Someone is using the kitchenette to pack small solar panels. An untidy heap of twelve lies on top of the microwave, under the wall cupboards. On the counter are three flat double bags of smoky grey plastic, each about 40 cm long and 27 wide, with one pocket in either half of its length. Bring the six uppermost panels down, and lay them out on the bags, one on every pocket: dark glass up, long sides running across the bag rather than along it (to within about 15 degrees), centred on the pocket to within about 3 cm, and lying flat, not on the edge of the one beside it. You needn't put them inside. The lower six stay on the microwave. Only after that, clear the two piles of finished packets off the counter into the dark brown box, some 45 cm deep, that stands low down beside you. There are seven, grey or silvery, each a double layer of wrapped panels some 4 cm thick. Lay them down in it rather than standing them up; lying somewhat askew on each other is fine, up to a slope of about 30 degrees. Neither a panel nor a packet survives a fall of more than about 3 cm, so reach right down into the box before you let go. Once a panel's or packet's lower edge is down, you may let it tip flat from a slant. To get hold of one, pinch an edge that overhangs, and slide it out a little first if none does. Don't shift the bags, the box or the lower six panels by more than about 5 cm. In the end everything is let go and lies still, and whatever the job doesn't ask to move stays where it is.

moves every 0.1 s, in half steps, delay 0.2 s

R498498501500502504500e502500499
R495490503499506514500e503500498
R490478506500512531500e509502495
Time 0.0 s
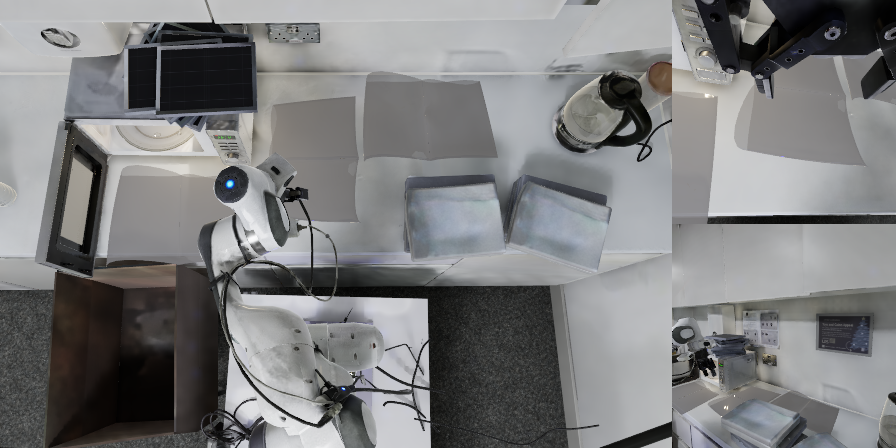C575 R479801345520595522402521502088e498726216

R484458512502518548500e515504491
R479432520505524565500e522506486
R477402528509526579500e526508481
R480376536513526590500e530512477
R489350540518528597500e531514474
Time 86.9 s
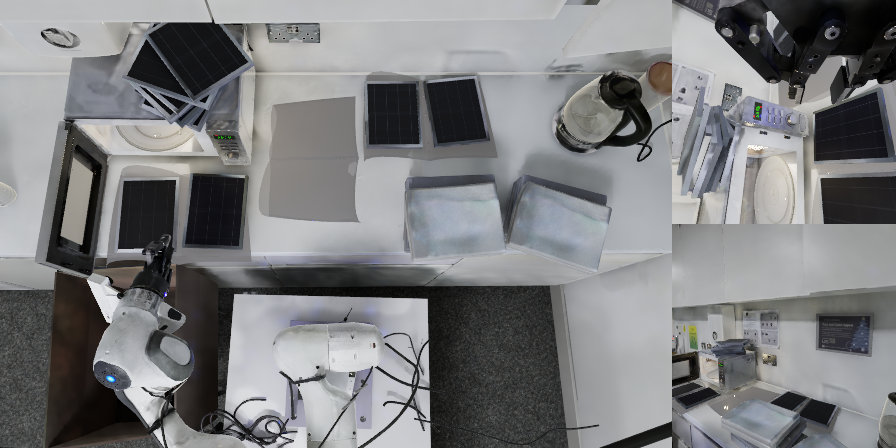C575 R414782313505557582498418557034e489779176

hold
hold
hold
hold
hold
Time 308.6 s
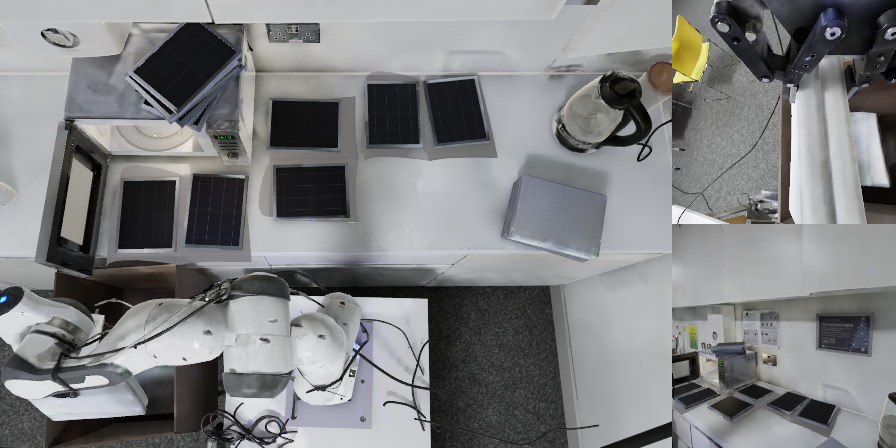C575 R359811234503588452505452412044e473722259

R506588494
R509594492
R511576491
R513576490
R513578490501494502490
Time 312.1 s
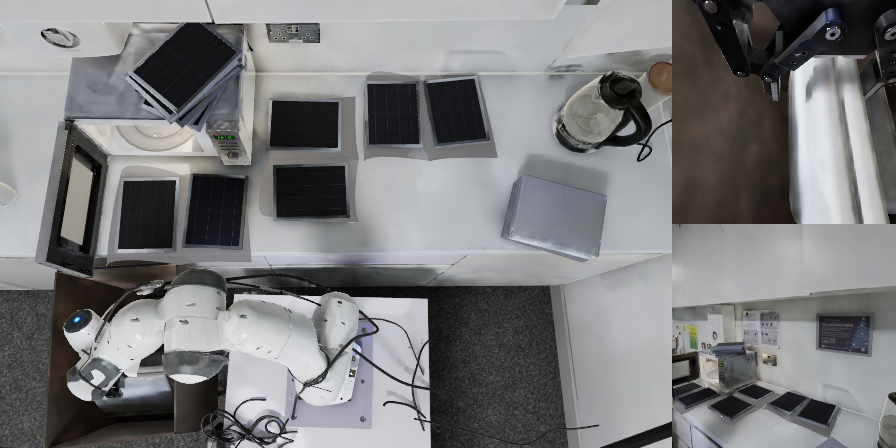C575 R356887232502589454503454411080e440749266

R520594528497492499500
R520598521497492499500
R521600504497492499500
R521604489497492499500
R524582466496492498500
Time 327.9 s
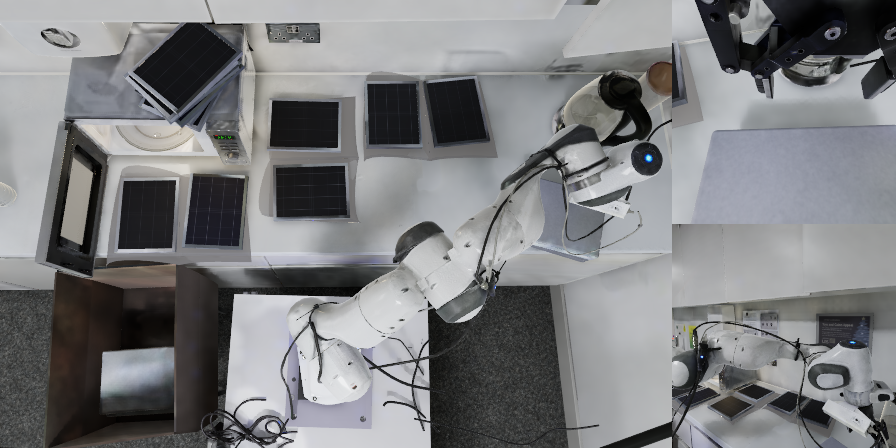C575 R673818365508597524405500531088e562753291

R495500496
R495500496
R495500496
R495500496
R495500496
R493500497
R493500497
R494500499
R496498498
R496498498
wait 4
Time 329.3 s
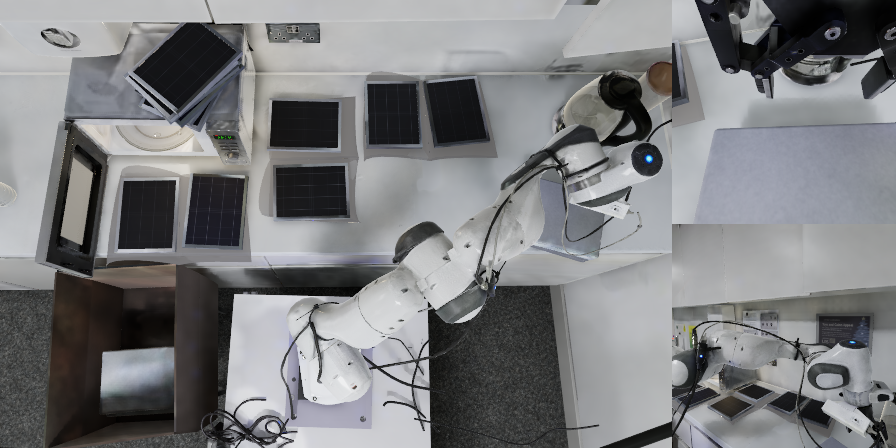C575 R672818364507597524405499532088e562753291

hold
hold
R505524520502496499500
R508546540502490499500
R512558546502488499500
R521576541501490497500
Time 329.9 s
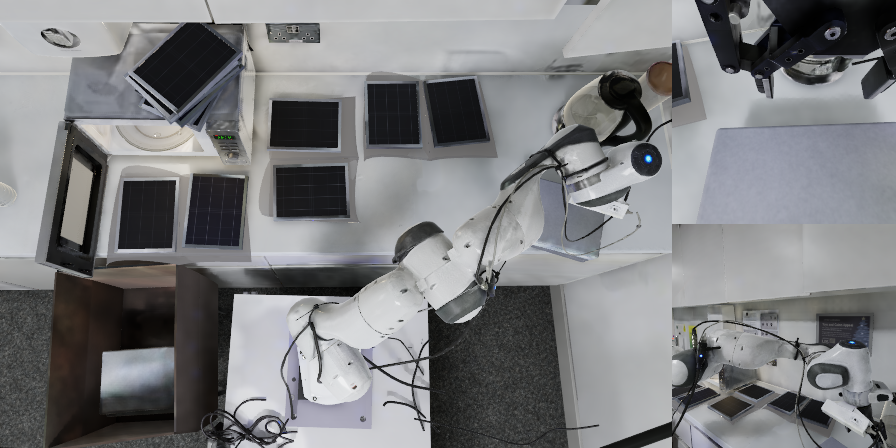C575 R671818365506597524405498531088e562753291

R528586534501494494500
R533592527502496492500
R530592522502496492500
R524570516502496492500
R518546510501496494500
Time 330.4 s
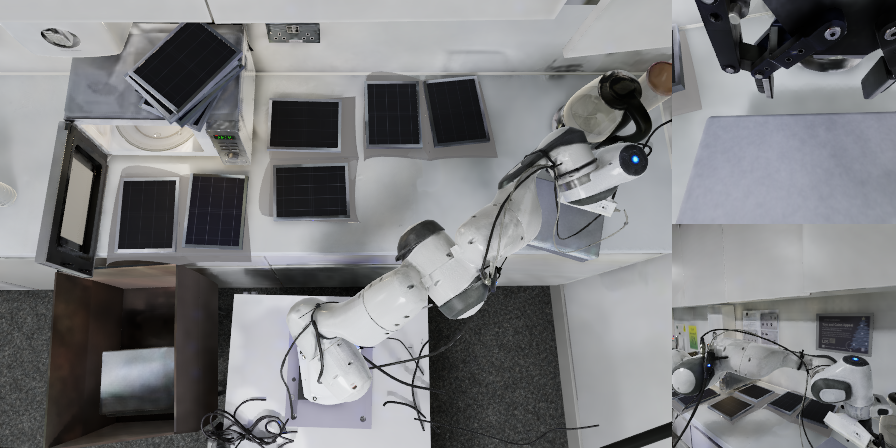C575 R671832369504597524404497529088e564758293

R514522503503496493500
R512508497503496493500
R510504494503496493500
R505502490502496496500
R503500486502496496500
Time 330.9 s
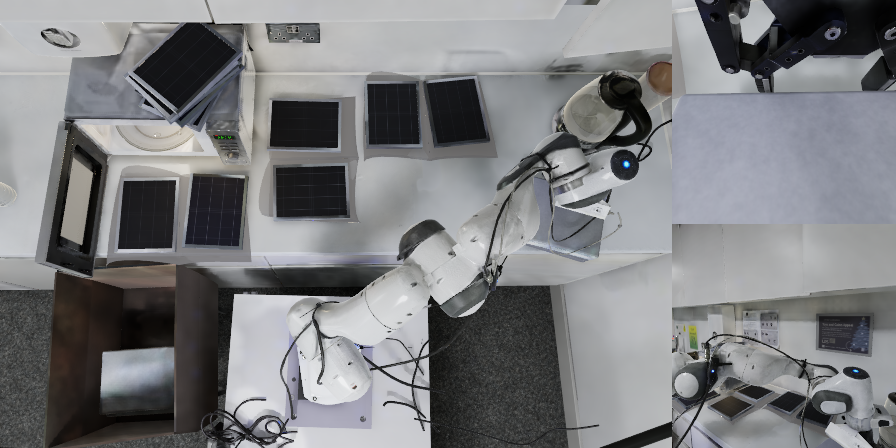C575 R672839369505597524404498529088e565761294

R504498483502496496500
R505496481
R501496476
R500494469
R499492463
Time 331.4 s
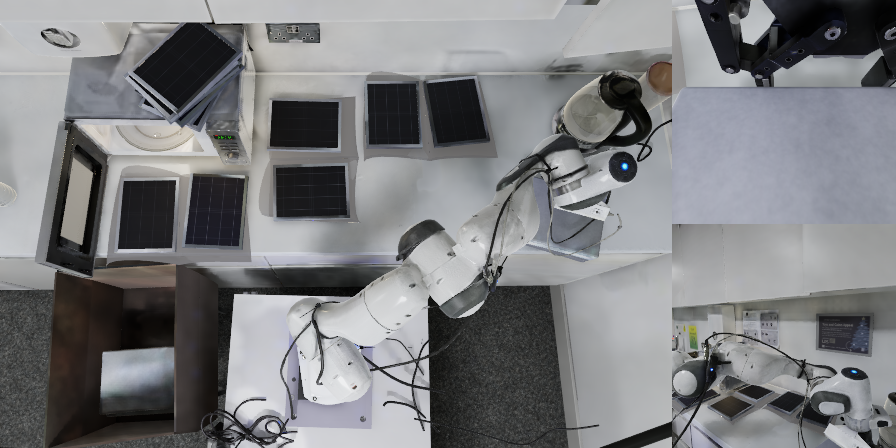C575 R672840368505597524404499527088e565759294

R498492459
R496492455
R497494453
R497494453
R497496453
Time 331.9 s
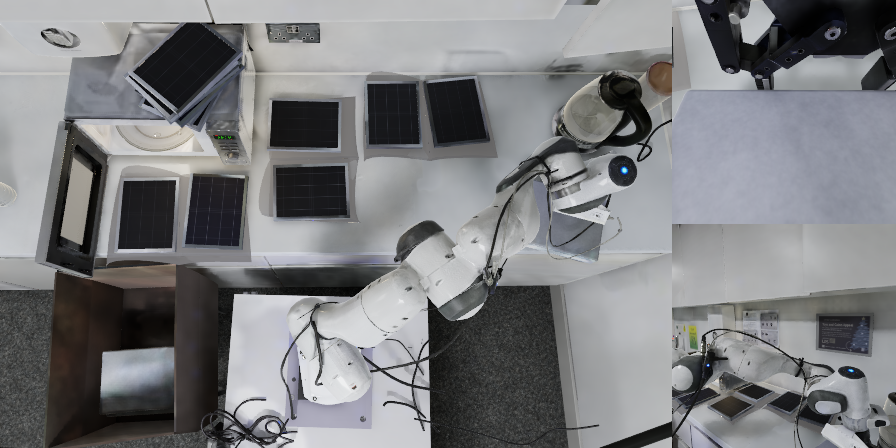C575 R671838366506597524404499528088e563756292

R497496453
R497498450
R497498450
R497498450
R496500448
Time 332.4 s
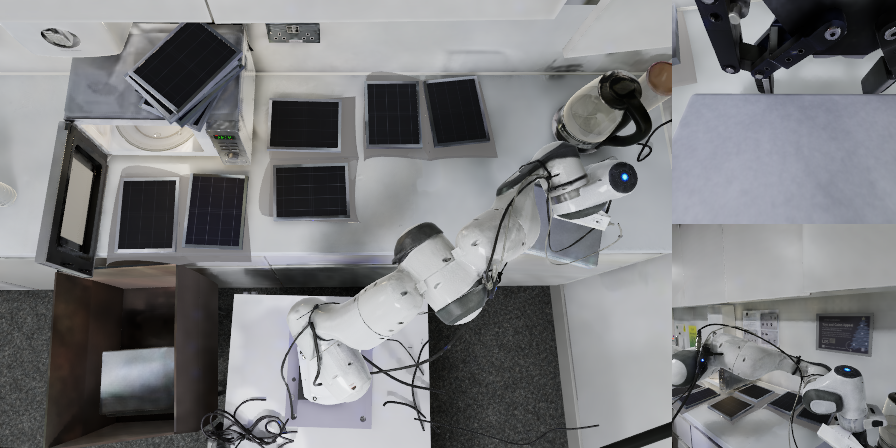C575 R669836361506597524404499527088e561751290

R496500448
R498500447
R500502455
R502504461
R504506469
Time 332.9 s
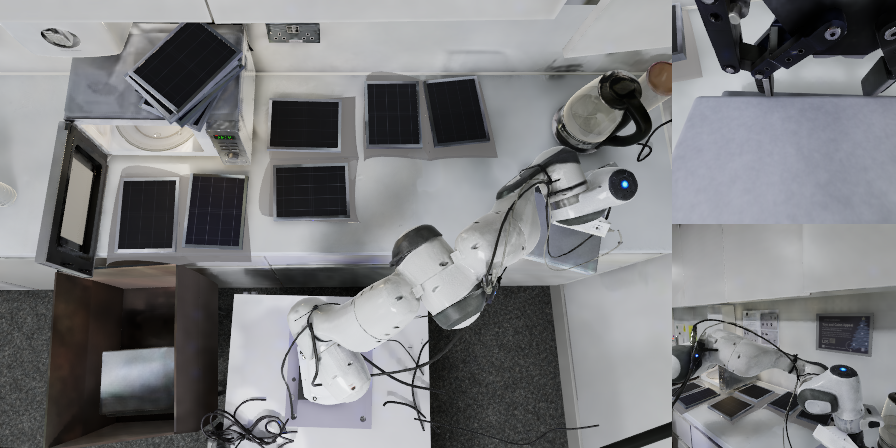C575 R668835357506597524404499527088e559748288

R507506472
R512500488
R515494502
R514468501
R515440498
R510444482
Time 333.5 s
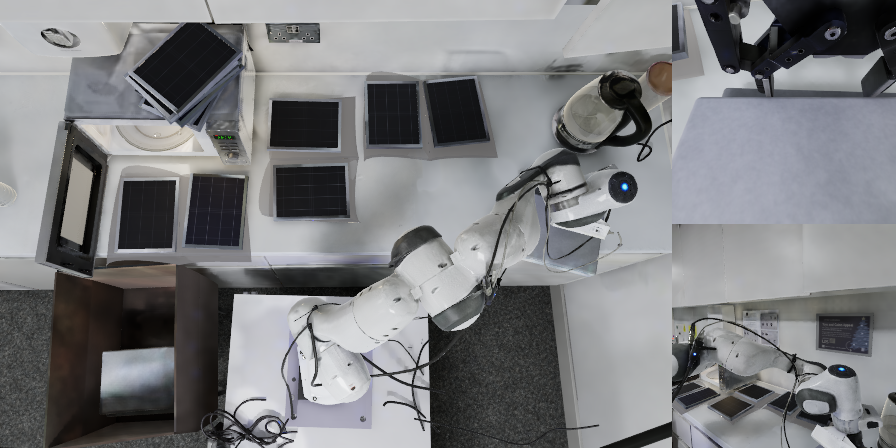C575 R667835356506597524404499527088e558746287

R505458466
R498462440
R488460420
R480450407
R473440399
